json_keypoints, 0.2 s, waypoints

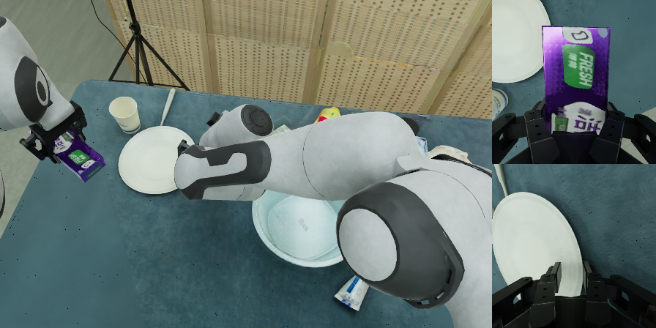R 578 242 28, 14 52 -84, -21 -82 -54, 27. L 521 500 146, 0 0 -100, -86 50 0, 58. Camera 90 34 847, 53 7 -84, 13 -99 0
{"right": {"points": [560.9, 180.3, 129.3, 582.9, 261.5, 40.6, 573.1, 223.1, 15.4]}, "left": {"points": [521.1, 500.2, 265.9, 487.1, 519.5, 145.9, 554.6, 480.2, 145.9]}}

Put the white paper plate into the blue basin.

{"right": {"points": [561.0, 182.7, 129.2, 579.3, 252.2, 32.6, 575.0, 235.8, 22.0]}, "left": {"points": [521.2, 500.1, 265.9, 504.5, 509.3, 145.9, 537.4, 490.2, 145.9]}}
